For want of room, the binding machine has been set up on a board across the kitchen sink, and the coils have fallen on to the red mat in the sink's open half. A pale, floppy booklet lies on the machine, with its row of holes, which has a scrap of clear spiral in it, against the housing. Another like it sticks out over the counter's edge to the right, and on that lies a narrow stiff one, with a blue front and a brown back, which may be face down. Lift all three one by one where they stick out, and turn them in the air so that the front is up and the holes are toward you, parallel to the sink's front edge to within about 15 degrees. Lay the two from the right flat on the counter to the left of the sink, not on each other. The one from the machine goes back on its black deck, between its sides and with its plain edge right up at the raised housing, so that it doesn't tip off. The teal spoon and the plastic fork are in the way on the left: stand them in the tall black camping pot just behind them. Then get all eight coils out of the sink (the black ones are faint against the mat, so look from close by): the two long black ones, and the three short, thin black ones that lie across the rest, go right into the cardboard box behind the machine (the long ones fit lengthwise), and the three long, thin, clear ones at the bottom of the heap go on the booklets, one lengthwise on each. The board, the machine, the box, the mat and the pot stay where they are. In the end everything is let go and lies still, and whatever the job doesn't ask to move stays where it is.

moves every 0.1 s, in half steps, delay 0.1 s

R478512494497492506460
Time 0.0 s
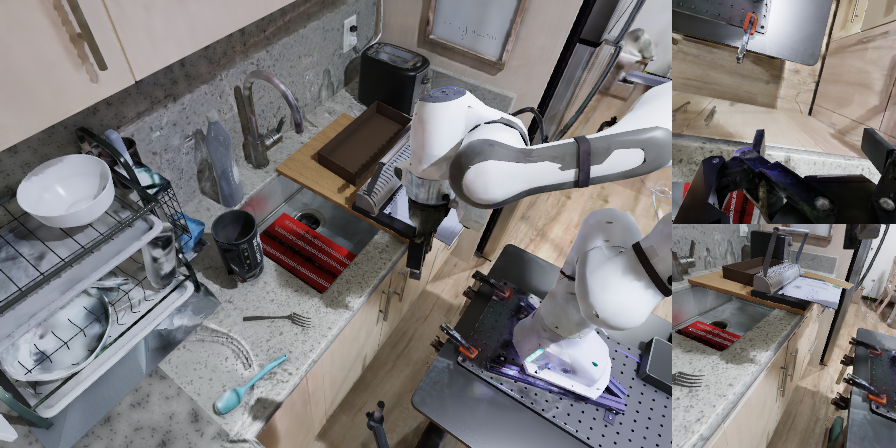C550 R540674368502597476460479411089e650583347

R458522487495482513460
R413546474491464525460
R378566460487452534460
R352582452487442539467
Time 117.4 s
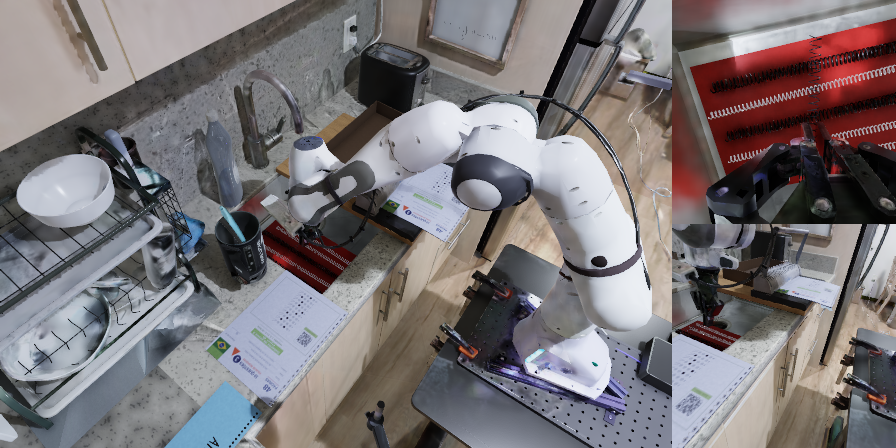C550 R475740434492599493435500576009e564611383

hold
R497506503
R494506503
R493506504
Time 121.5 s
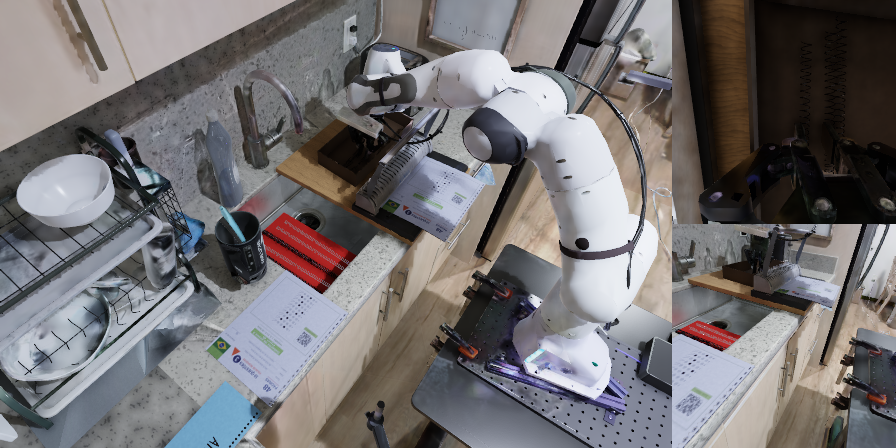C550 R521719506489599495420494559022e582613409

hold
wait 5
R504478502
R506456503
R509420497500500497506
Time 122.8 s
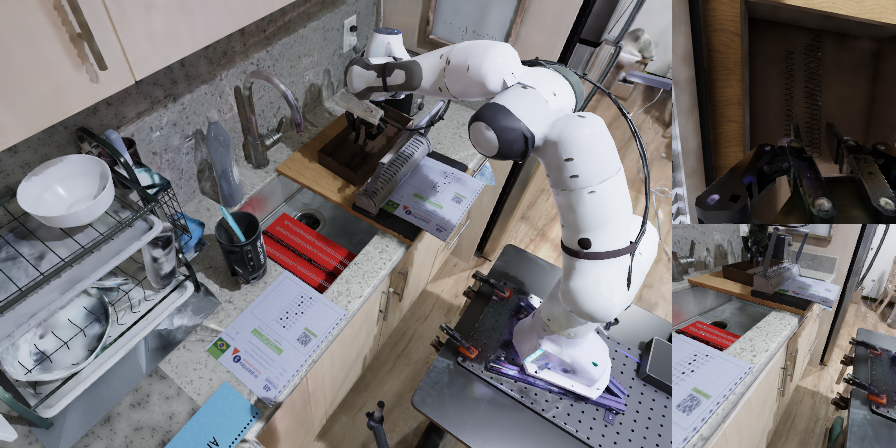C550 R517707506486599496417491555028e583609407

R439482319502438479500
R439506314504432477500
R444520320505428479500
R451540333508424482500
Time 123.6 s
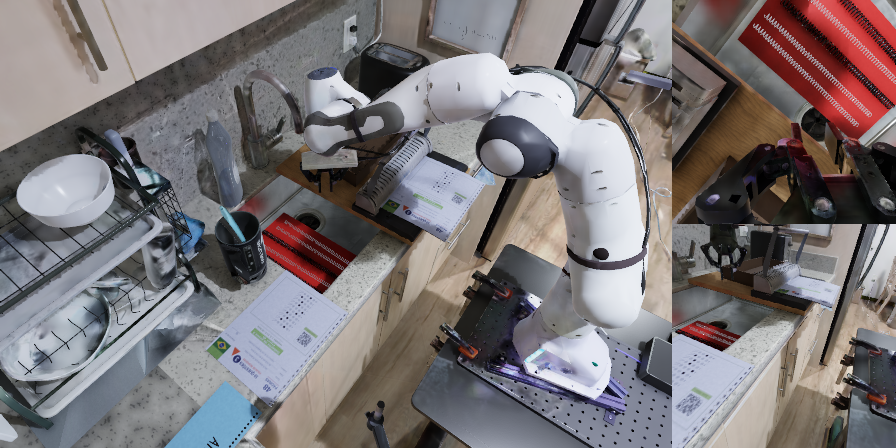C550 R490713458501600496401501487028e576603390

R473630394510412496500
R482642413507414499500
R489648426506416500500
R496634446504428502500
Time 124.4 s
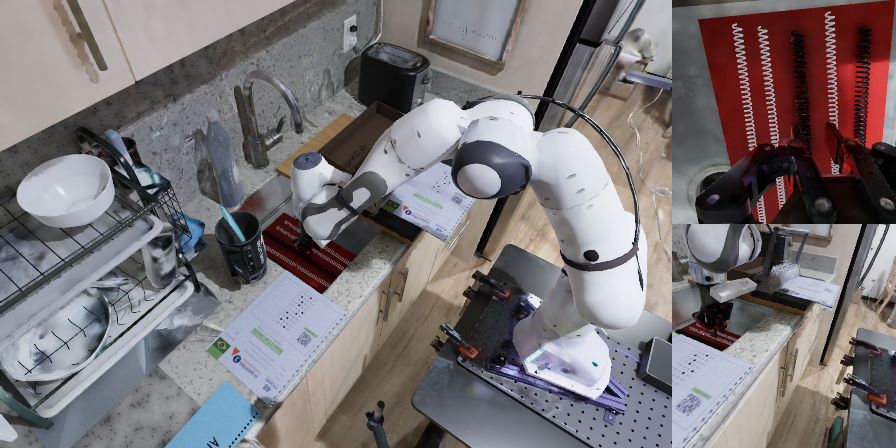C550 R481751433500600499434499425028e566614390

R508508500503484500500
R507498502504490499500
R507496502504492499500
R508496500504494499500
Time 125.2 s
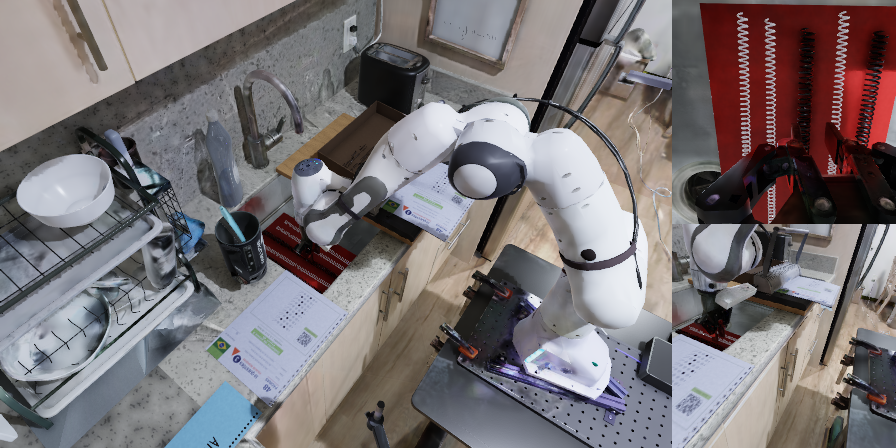C550 R481754433500600500441500420028e565615391

R509496497
R506494497
R504494499
R501494499
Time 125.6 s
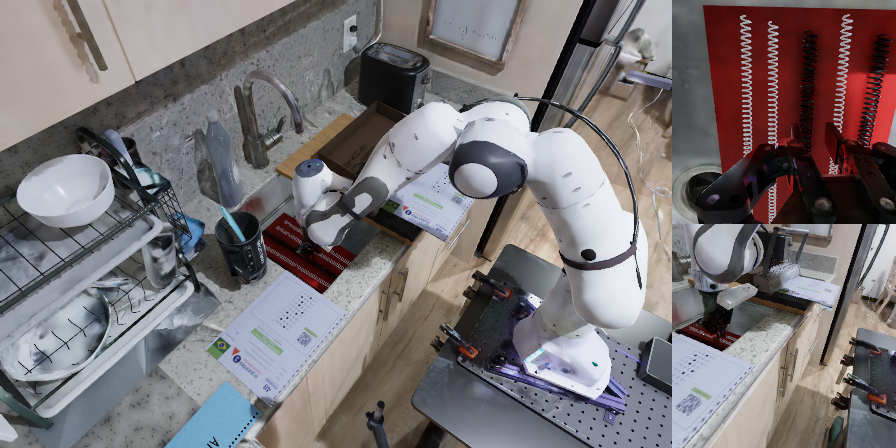C550 R482754433500600500441500419028e565615391

hold
hold
hold
hold
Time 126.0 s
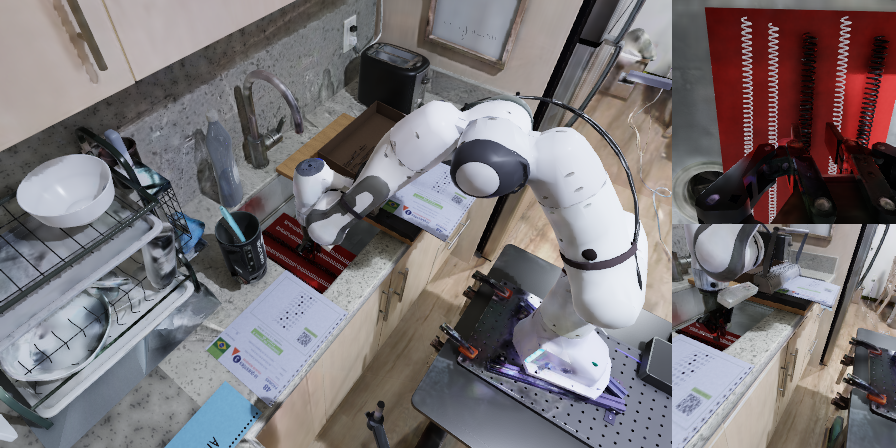C550 R482753433500600500441500419028e566614391

hold
R499520501
R499538501
R496554501500498500500
R493568504
R491568505
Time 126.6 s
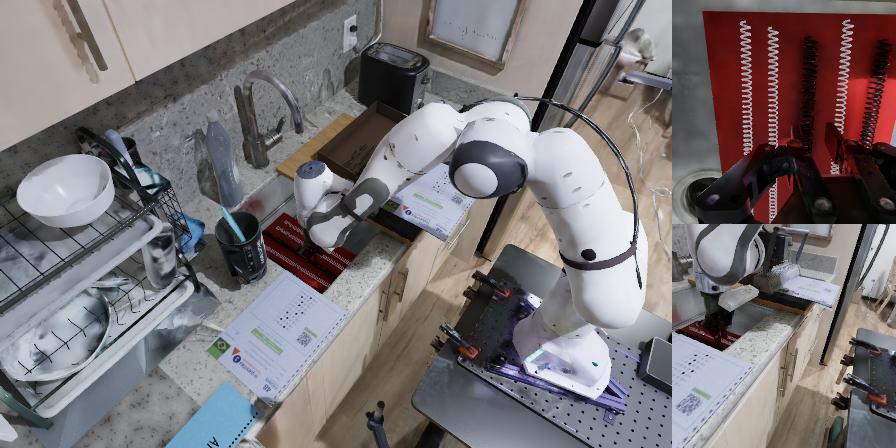C550 R483756432500600500441500419028e565616392

R488562508
R484548509
R481538512
R481530512
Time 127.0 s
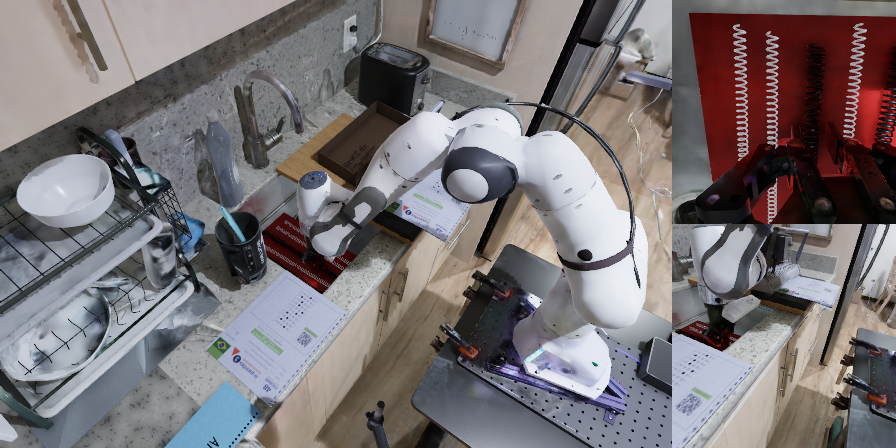C550 R484763431500600500441500419028e563619393

R481526512
R481522512
R483520514
R484518512500498500472
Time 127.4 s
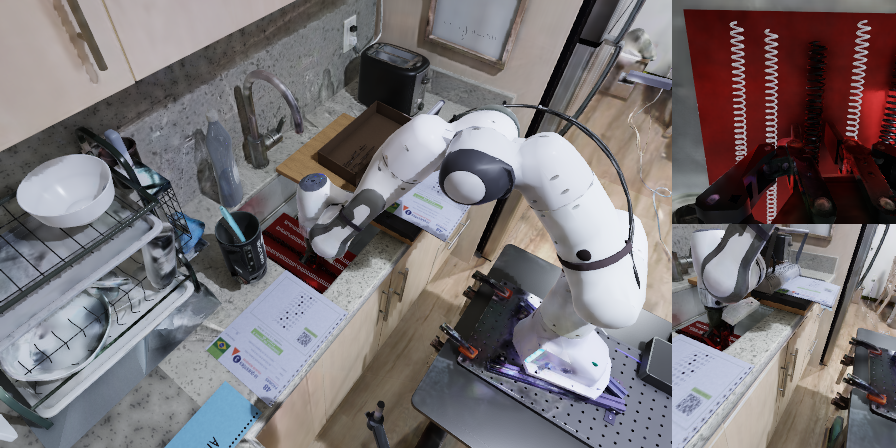C550 R484764431500600500441500419028e562621393

R484516512500498500472
R485516511500498500475
R484516509500498500486
R488516508500498500491
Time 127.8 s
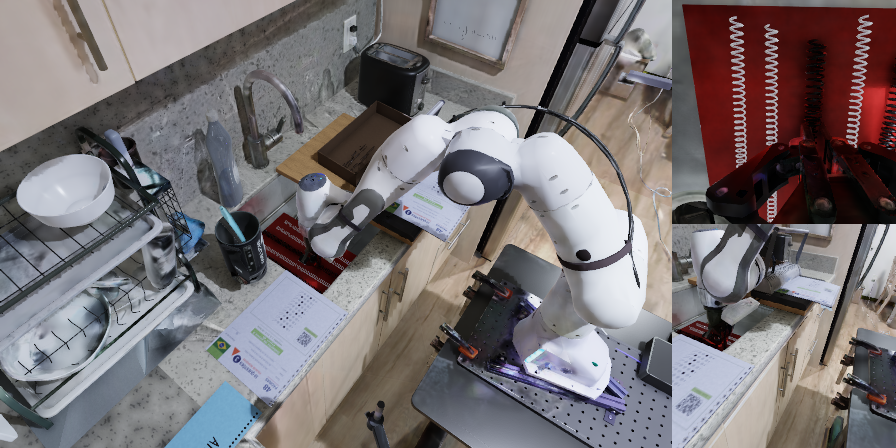C550 R483764432500600500441500420010e562621393

R493516504501498499491
R497516503500498497491
R500516500
R504516499
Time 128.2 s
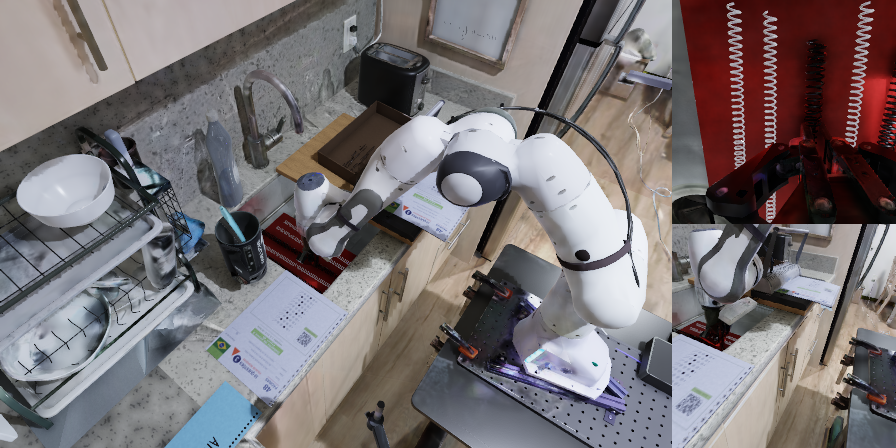C550 R481764433499600500441500419010e562622393

R504516499
R506516497
R506516497
R506516497
R506516497
R506516497
R506496497
R506476497
R506436497
R507398496
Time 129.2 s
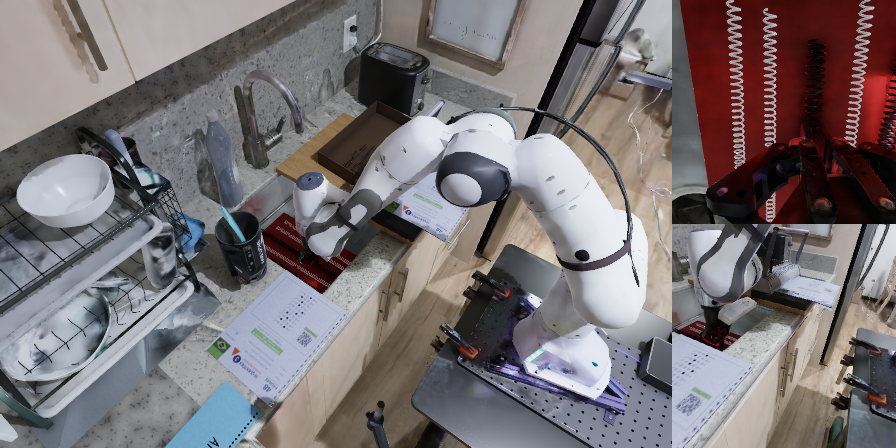C550 R481764433499600500441500419010e562622393

R509374495
R514362492
R519382488
R525408483
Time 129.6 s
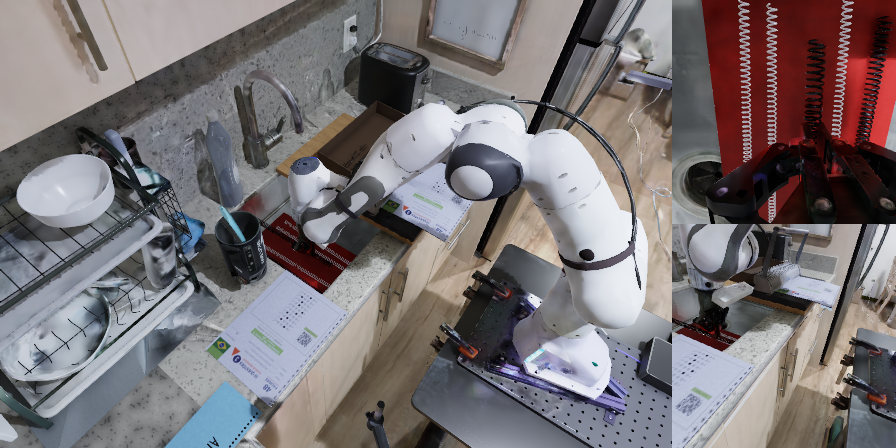C550 R479751435499600501441500419010e565616392

R529442478
R529464478
R529478478
R526480481
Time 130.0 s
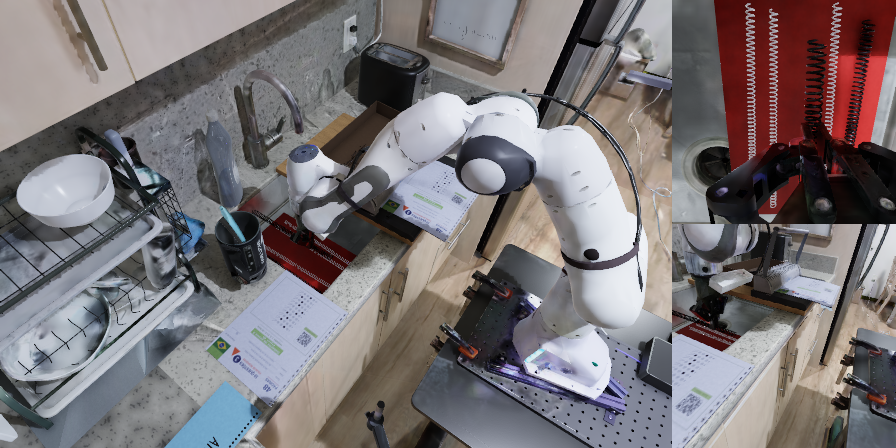C550 R479744435499600501441500419010e567612390

R525478483
R522476482
R520478484
R516482488
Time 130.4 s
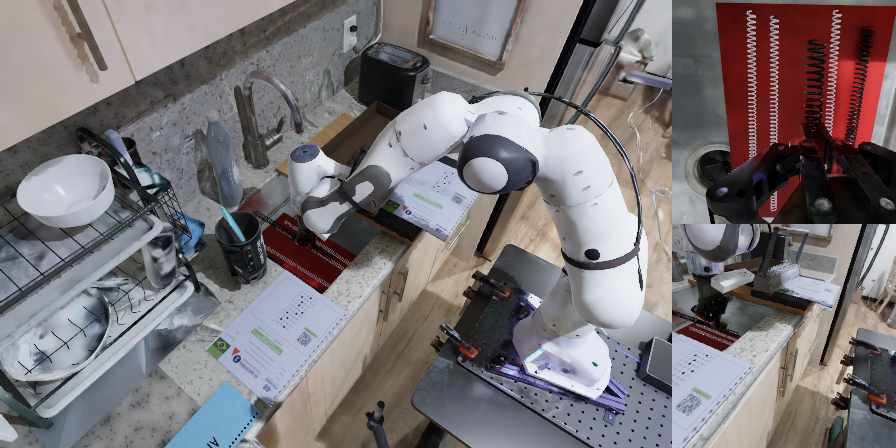C550 R480743434500600501441500419010e568611390

R512490492
R506498497
hold
R498506504
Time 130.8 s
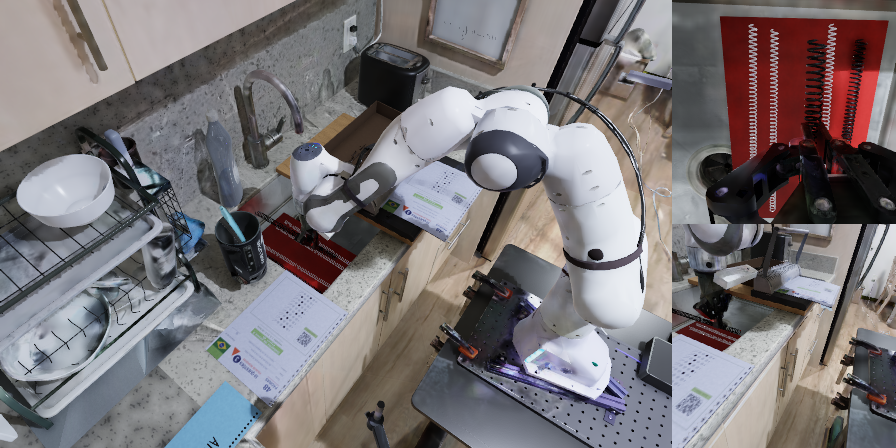C550 R482741432501600500441501419010e570608389

R496504504
R494504505
R494504503
R493504501
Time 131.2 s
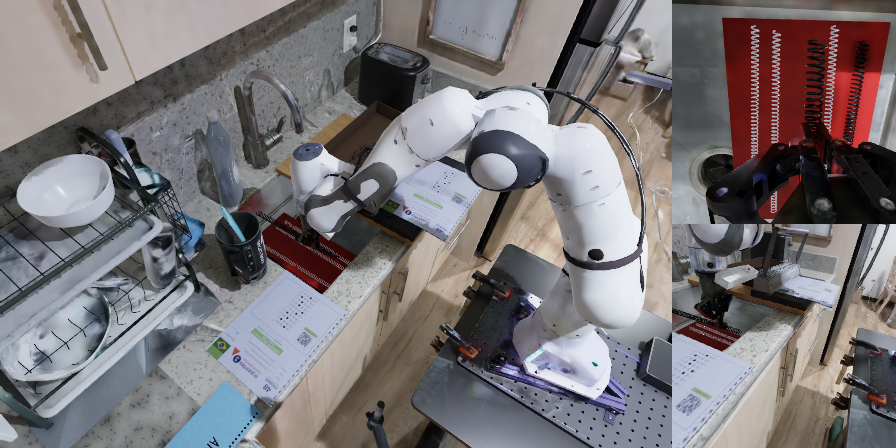C550 R483741433501600500442501419010e570608389

R493504501
R493504501
R493504501
R494504503
R494504503
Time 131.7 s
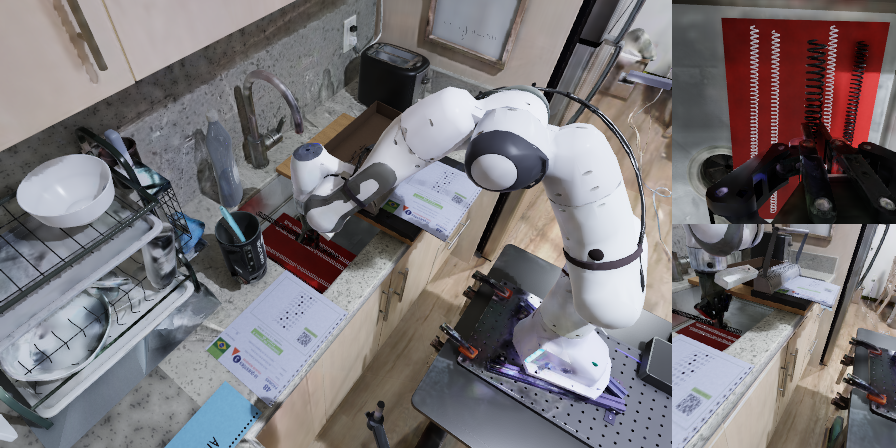C550 R483741433501600500441501419010e570608389

R493480510503506503491
R494456517506512503491
R503410535511530503491
R514368550514546503491
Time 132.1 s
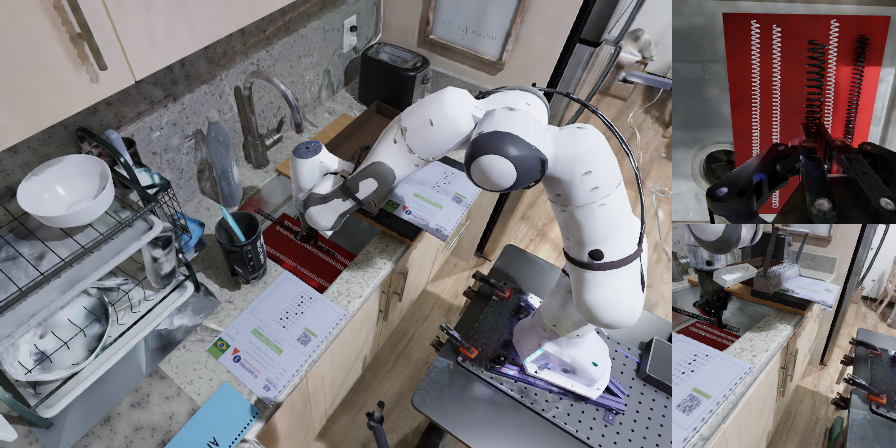C550 R481739435500600502440501420010e570607388

R537344569513562502491
R556334584511570500491
R573352605506578500491
R582372618503584500491
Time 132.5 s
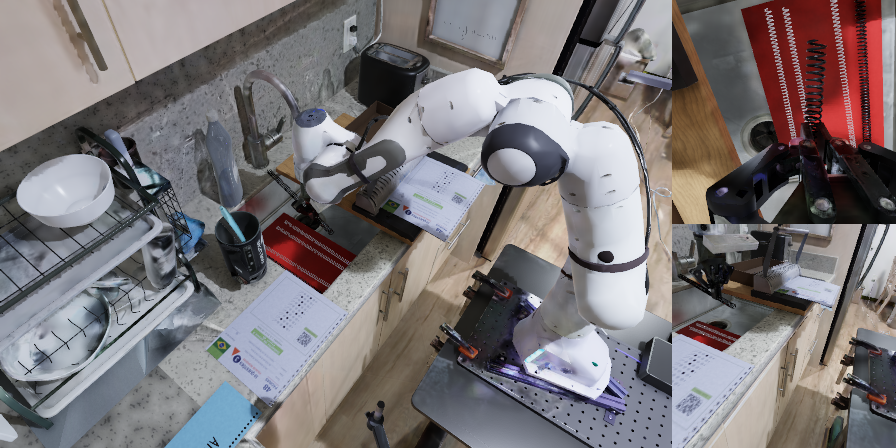C550 R484719447499600508420504440010e575601385

R583402630496588501491
R581426640493590504491
R574450653488592505491
R566468662487594507491
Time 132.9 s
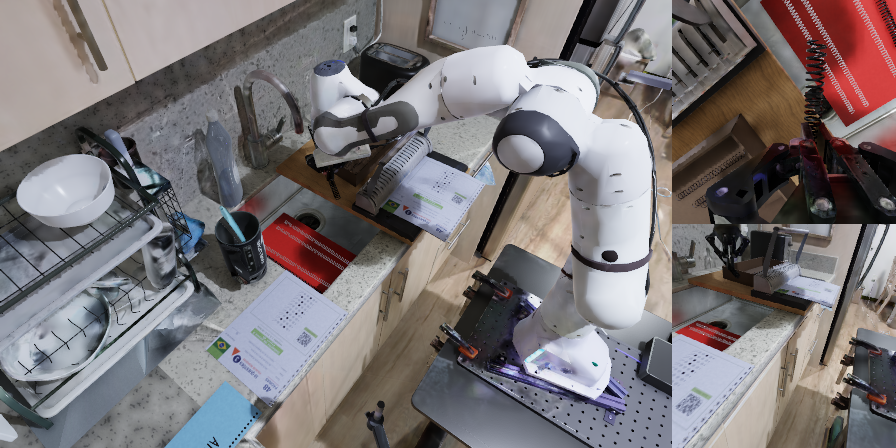C550 R496702468500600508403501478010e581598388

R552492670486596508491
R540512678487596507491
R525532679493596507491
R512544680495594507491
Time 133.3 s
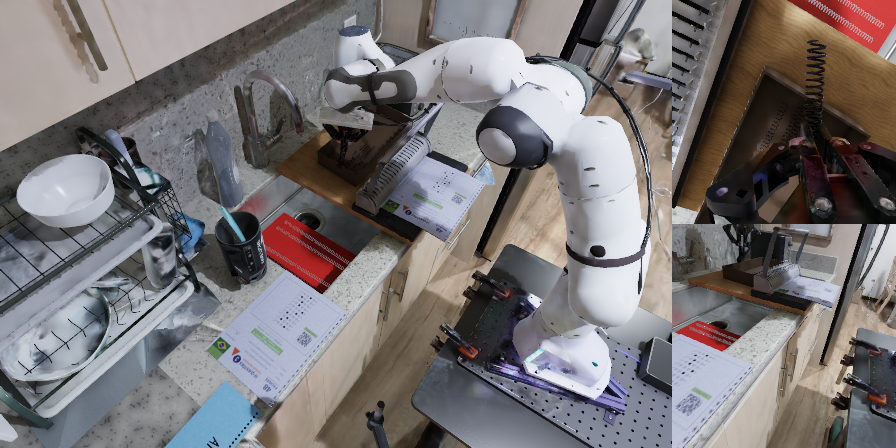C550 R505698493496600503403495524010e580604398

R501566639497572503491
R495582600500554500491
R492592559500534497491
R495594532500522497491
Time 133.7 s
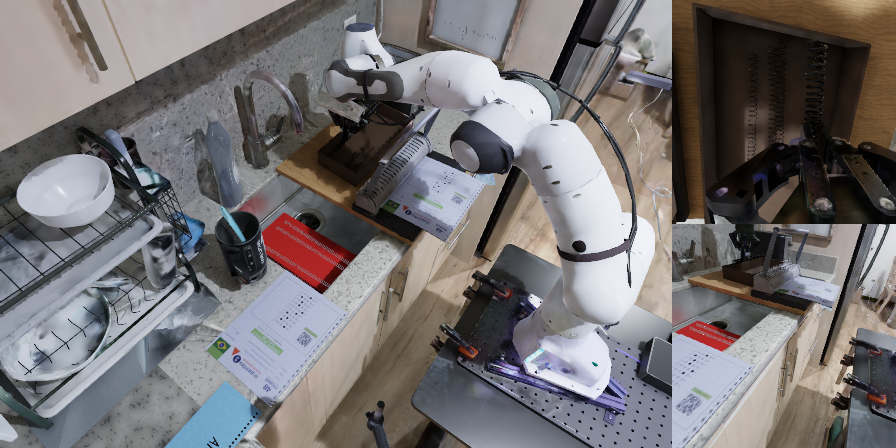C550 R507707511494600503416493553010e576619409

R498574524500516500491
R503556521501514501491
R506530519501512501519
R508512517501512501519
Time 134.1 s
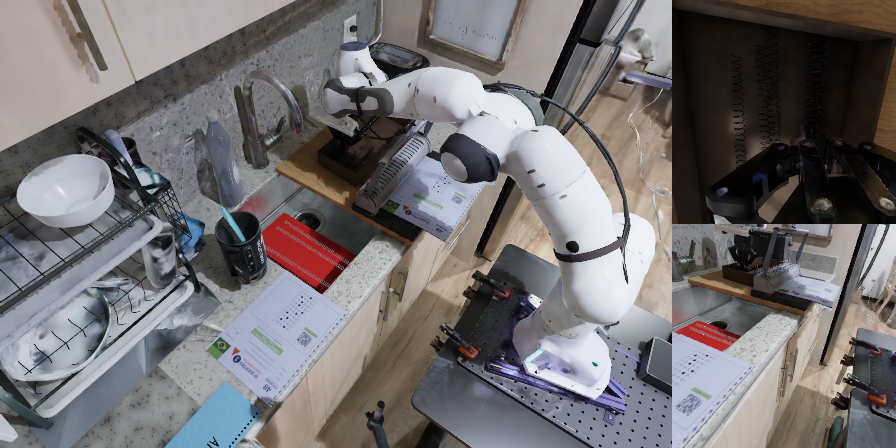C550 R505719513495600503417494556010e573627412

R508502517501512501518
R508500517501512501509
R509502516501512501500
R511504515500510500500
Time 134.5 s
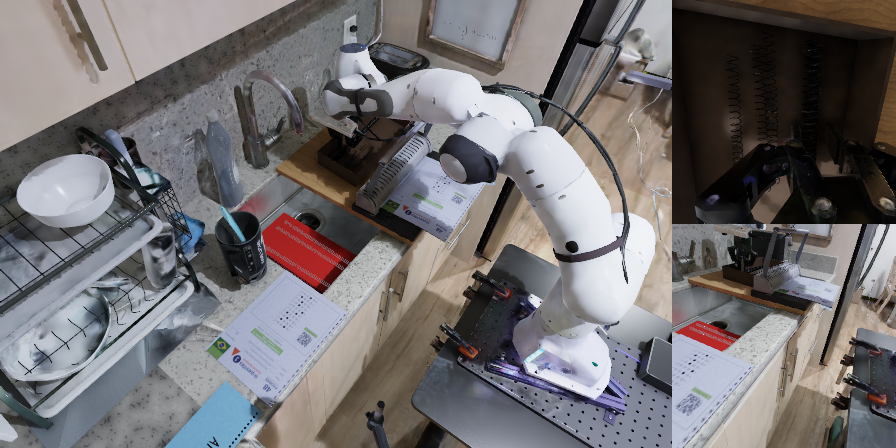C550 R505719513495600504418494556029e573627412

R509504513500508500500
R507504510
R503504506
hold
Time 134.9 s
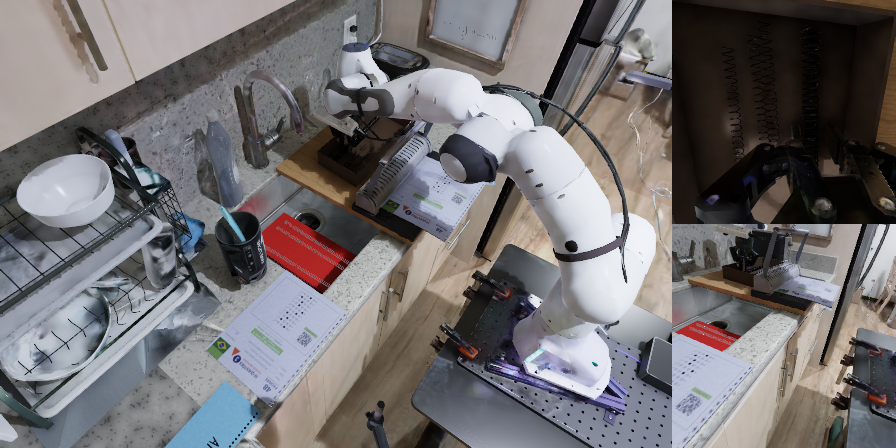C550 R507720515495600504420493560029e574628413

R497500497
R497498497
hold
hold
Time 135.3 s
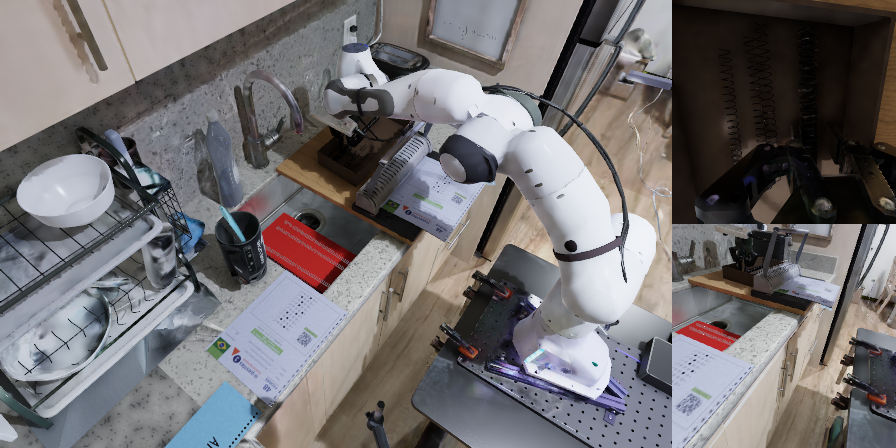C550 R506720515494600504420493560029e574628413

R506500500
R506500500
R504500499
R503500497
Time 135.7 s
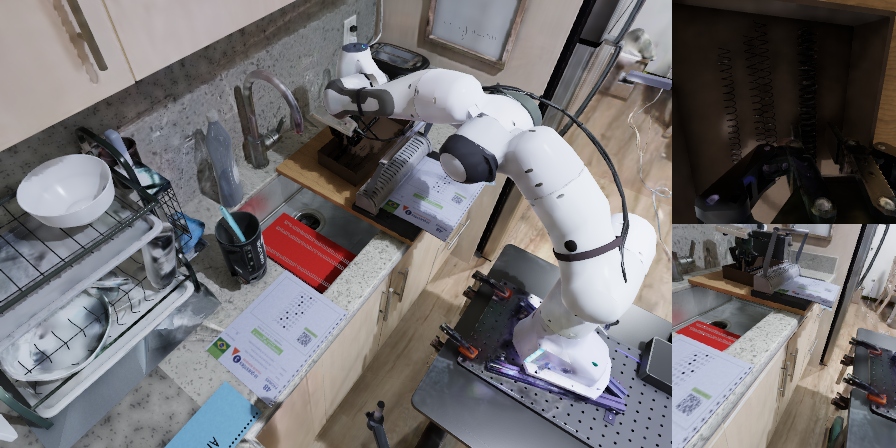C550 R506720515494600504420493560029e574628414

hold
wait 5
R504474496
R504450496
R505410485499496501500
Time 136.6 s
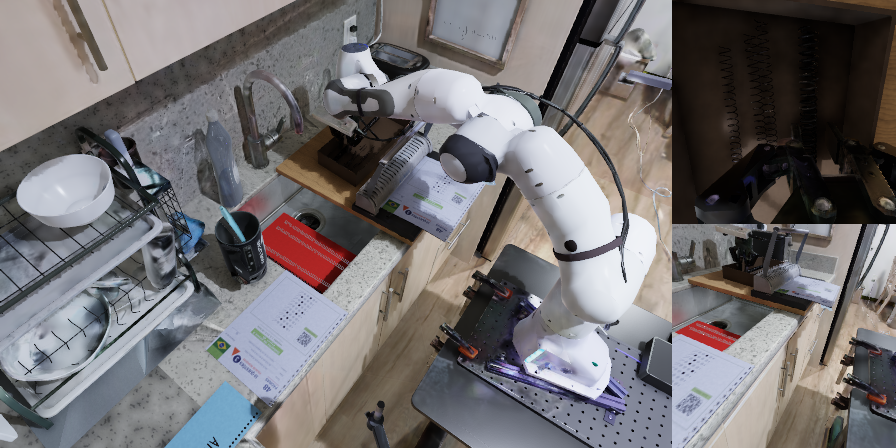C550 R506720515495600504420493560029e574628413

R507378472497494503500
R495388415491472508500
R482414361485452511500
R472458311483434511500
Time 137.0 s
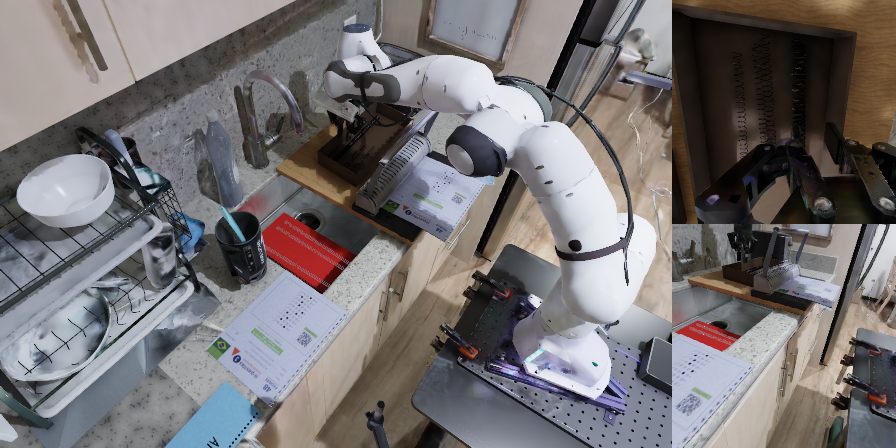C550 R504705512492600503417492555029e576621410

R470490285481424509500
R467520279484422506500
R465538289488422508500
R462560303495422507500
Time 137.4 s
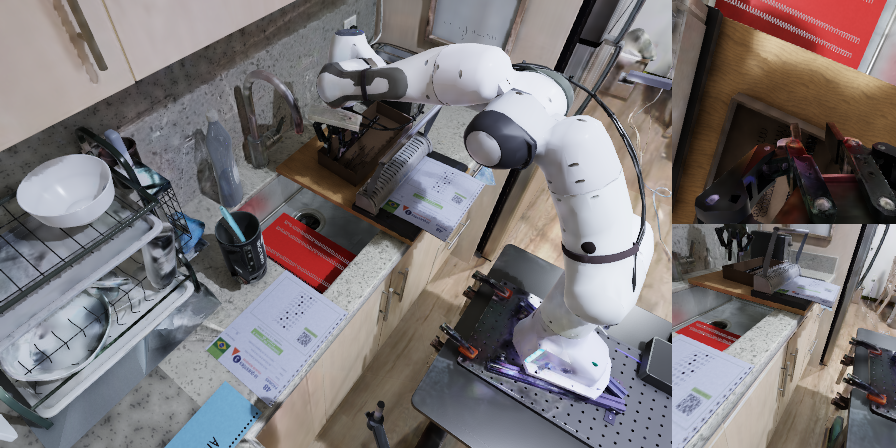C550 R496703483490599490403493524029e578608401

R460574316498422507500
R458590331504422507500
R455600345507424510500
R454614360508424512500
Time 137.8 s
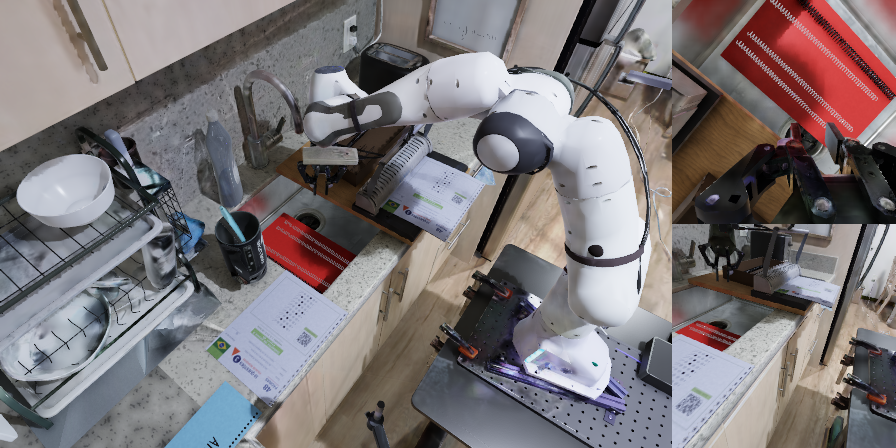C550 R486714455493598483401490487029e576605394

R451624371511422512500
R452636386512422516500
R451646398514422517500
R462636418511428517500
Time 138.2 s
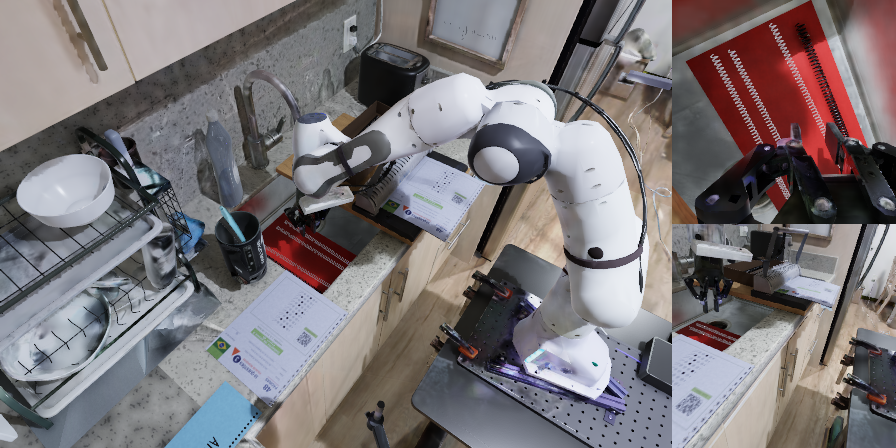C550 R477732433493598484414486451029e571608391

R471624434509436516500
R482592457509450513500
R488568476508460512500
R496538493507474507500
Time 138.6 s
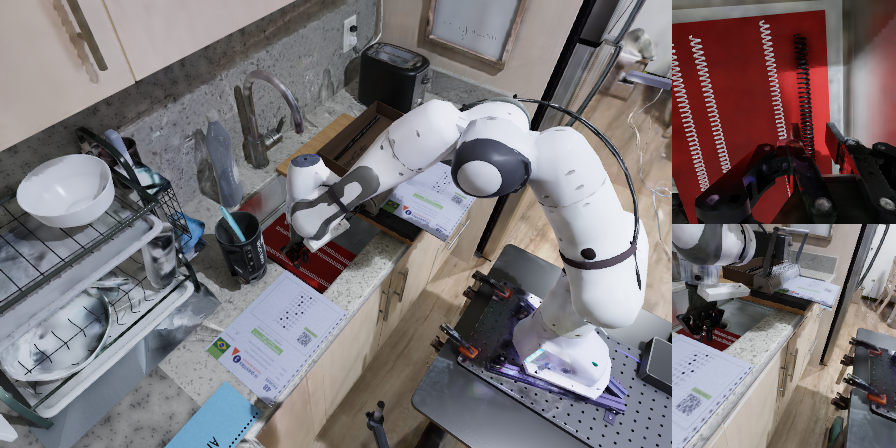C550 R472750421491598485433483428029e565615391

R500518503505484506500
R501506507504490504500
R500502508504494504500
R501502510504494504500
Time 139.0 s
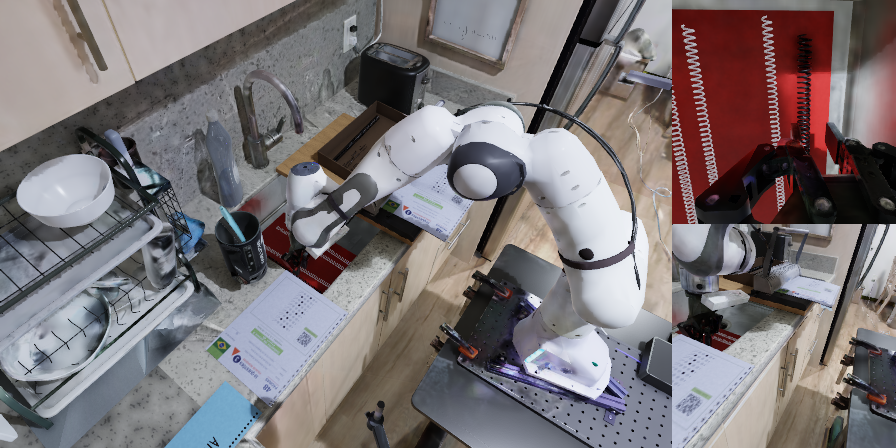C550 R472753420491598485438483423029e564617391

R503504509503494503500
R504504507
R505504506
R505504506
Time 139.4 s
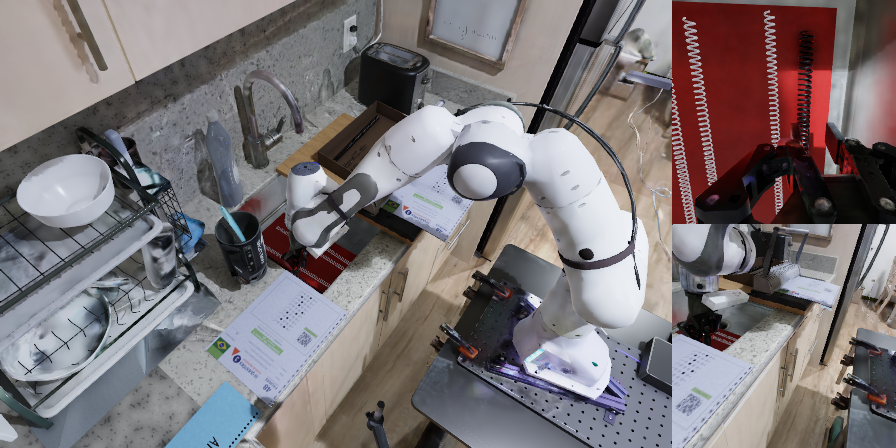C550 R471753420490598486441483421029e564617391

R506504503
R504502502
hold
hold
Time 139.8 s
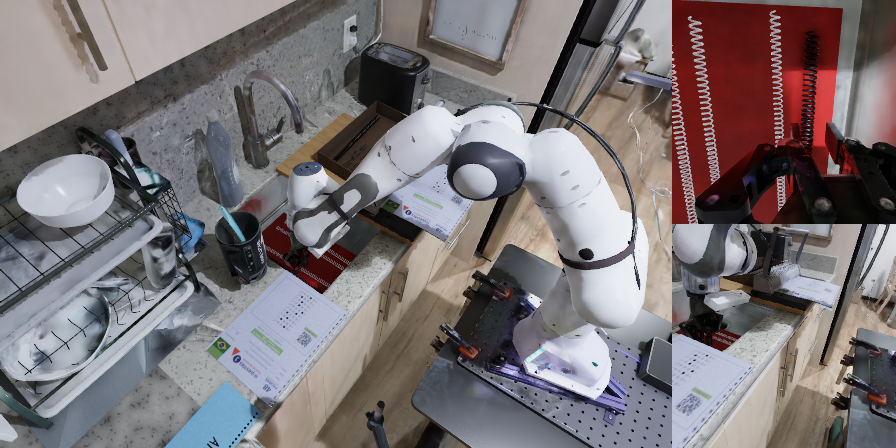C550 R472753421490599486441483421029e564617392

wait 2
R496516496
R493534493
R492550491
R488560490
R485558490
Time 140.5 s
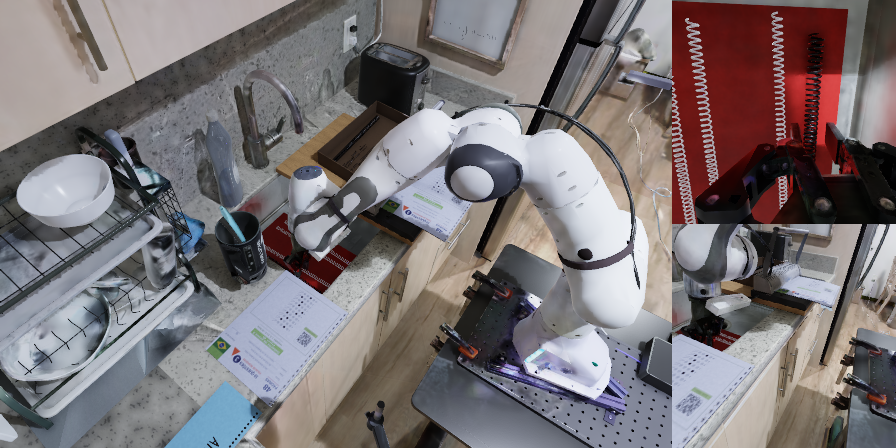C550 R473757420491599486441483421029e563619392

R480550494
R477536496
R479526498
R479518498
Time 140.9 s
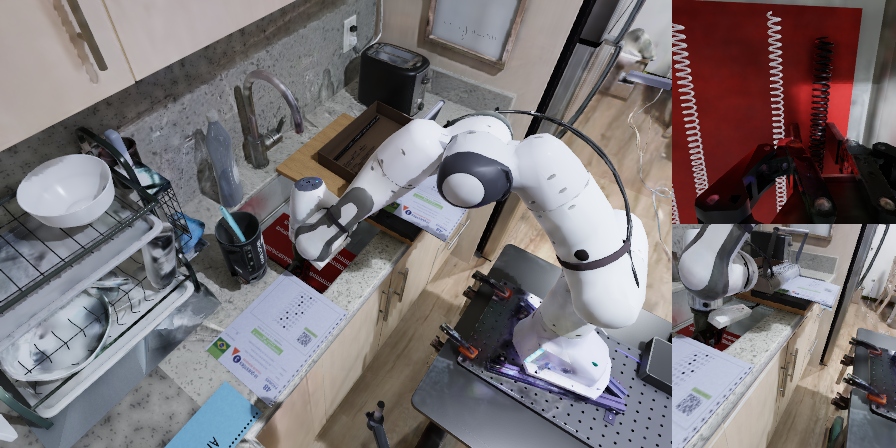C550 R473764419491599486441484421029e561623393

R480514499
R482512498
R483512499
R485512498500500503472
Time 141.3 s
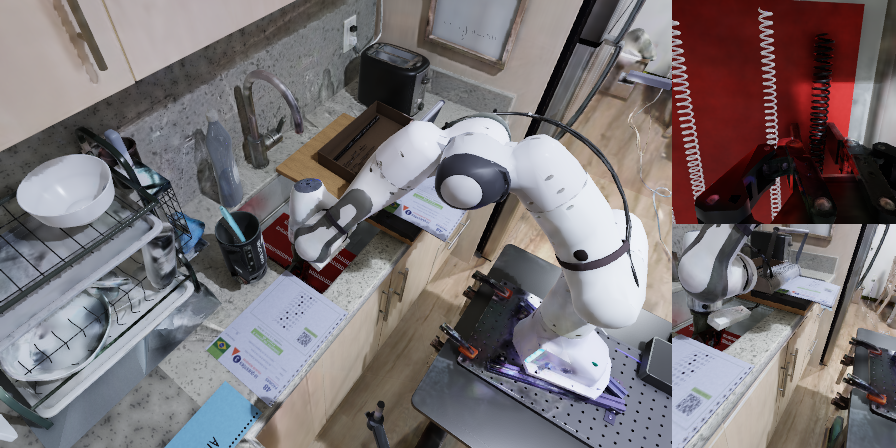C550 R472765419491599486441484421029e560624393

R485512498499500501472
R485512498499500501475
R486510497499500501485
R486510497499500501488
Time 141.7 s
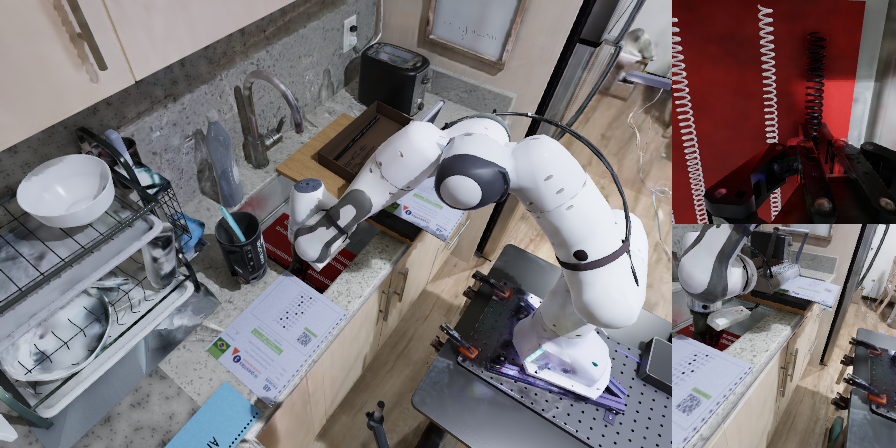C550 R472765419490599487441484421013e560624393

R490510495499500501488
R493510495497500500488
R497510497
R499510496
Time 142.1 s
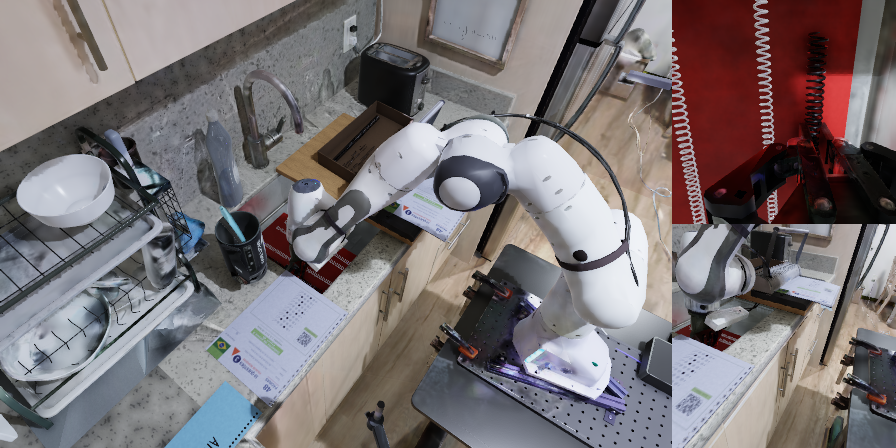C550 R470765419489599487441483421013e560625393

R502510496
R502510496
R502510496
R502510496
R503510494
R503510494
R506490497
R508470500
R511432506
R517394512
R524370514
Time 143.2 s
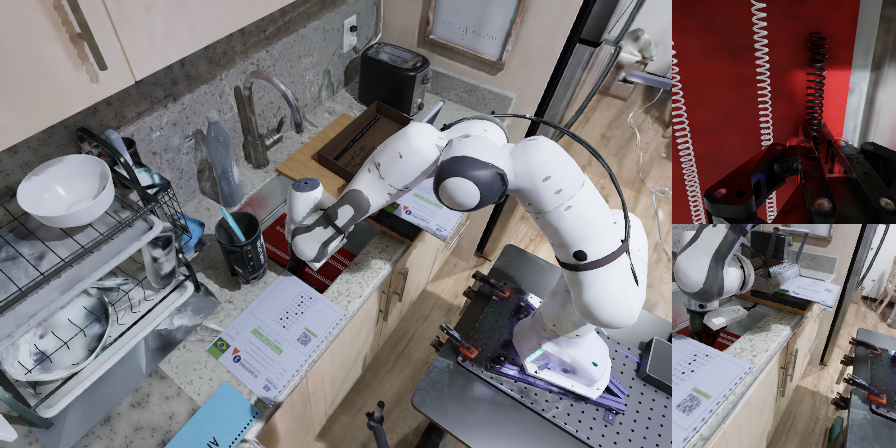C550 R469763420489598487441483421013e560624392

R532358514
R538380508
R544406500
R544440495
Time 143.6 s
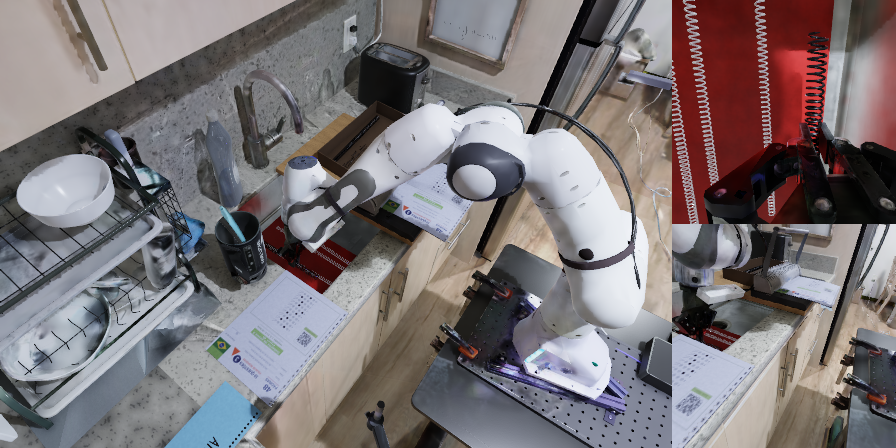C550 R467748423488598487442482421013e564617391

R543462493
R540474493
R537478493
R531478495
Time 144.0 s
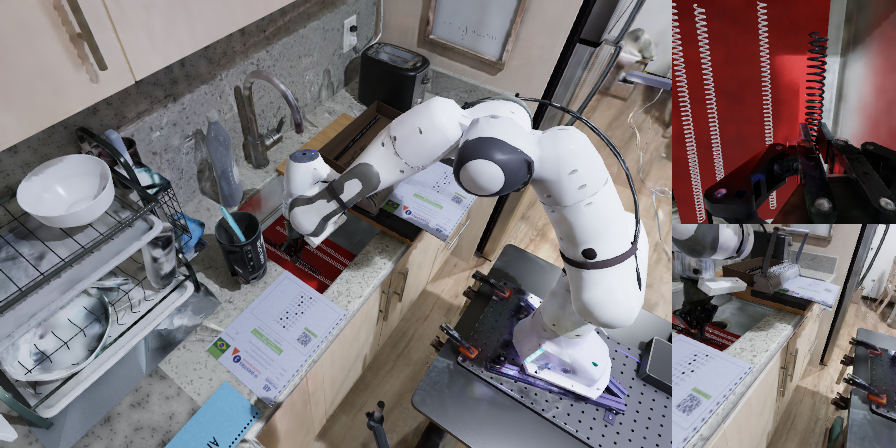C550 R470744423489598486441482421013e566613391

R521480497
R511486498
R503494497
hold
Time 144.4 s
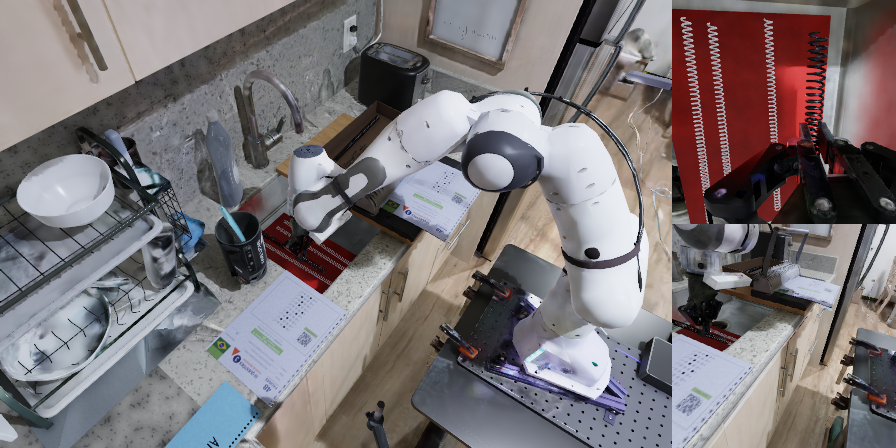C550 R473741422490598486441482421013e568610390

R496506498
R494506500
R493504501
R493504501
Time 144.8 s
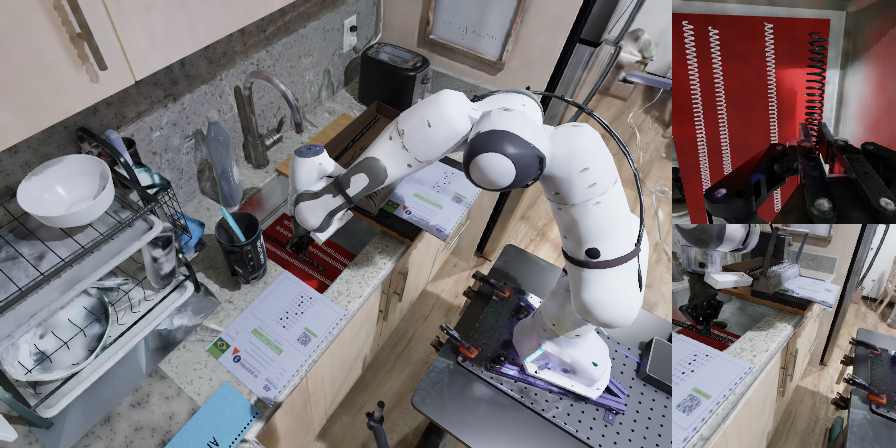C550 R474741422490598485441483421013e569609390

R493504501
R493504501
R493504501
R493504501
R500486511506510500490
R508466523508518500490
R522426548514536498490
R540390567519552496490
R559366587520562495490
R577356595520568492490
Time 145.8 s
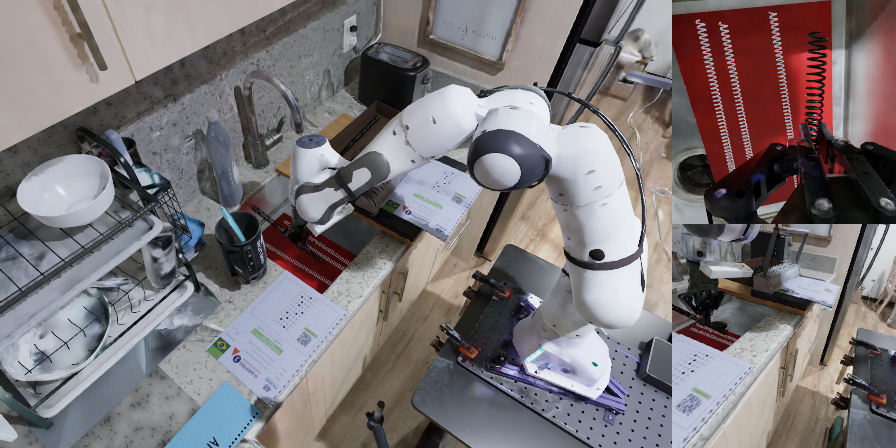C550 R474733430488599492429486431013e571606387

R590364605516572491490
R596374613513574491490
R595394622510576490490
R593408629509576492490
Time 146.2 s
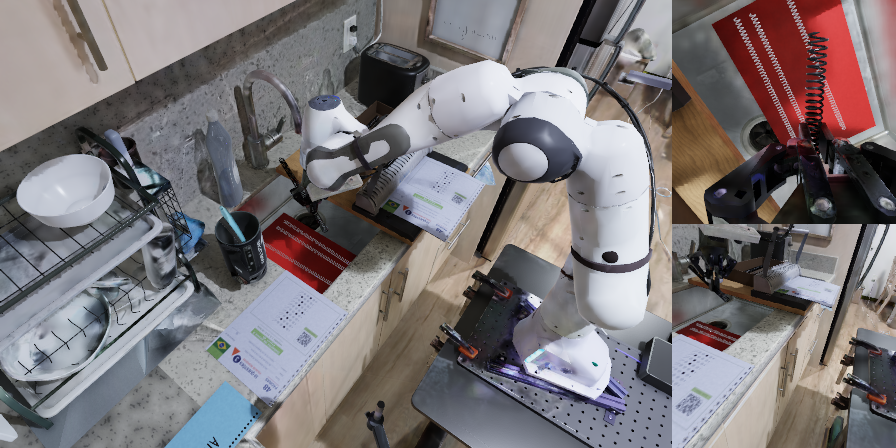C550 R483713447489599503410491458013e579598384

R585426639505578493490
R579438647502578493490
R573458658497580494490
R567474667494582497490
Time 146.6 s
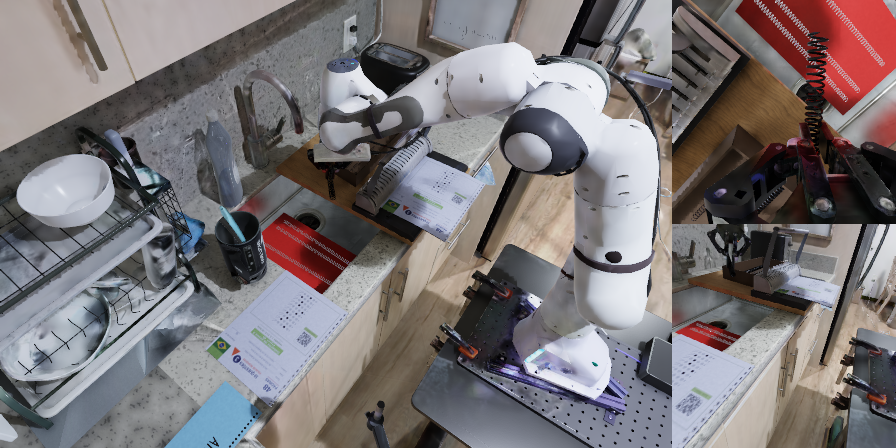C550 R496701468492599507400493494013e583596386

R557498673492582500490
R549516676490582501490
R539534671490578501490
R529546667490574501490
